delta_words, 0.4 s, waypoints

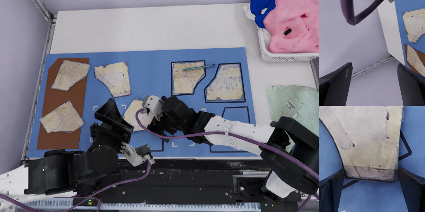R -47 818 223, -65 70 30, 42 0 91, 80. L -171 590 194, 32 43 85, -27 90 -35, 65. Camera 849, -6 94 33, 100 7 0

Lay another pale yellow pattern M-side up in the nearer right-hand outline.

R left 6 up 67 away 23 tipnear 1 ccw 4 tipleft 6 close 6 L right 0 open 1
